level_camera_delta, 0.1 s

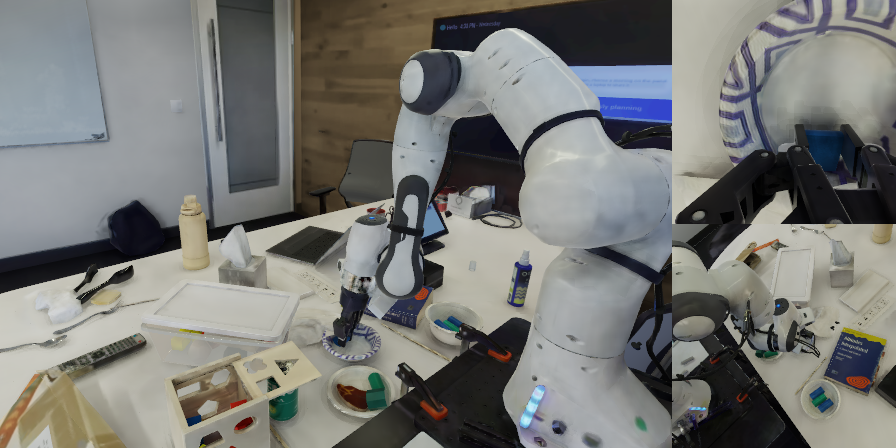R 46 631 854, -12 99 5, -51 -2 -86, 30. Camera 653, 1 34 94, 100 -3 0

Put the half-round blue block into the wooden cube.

R501444498504497497470
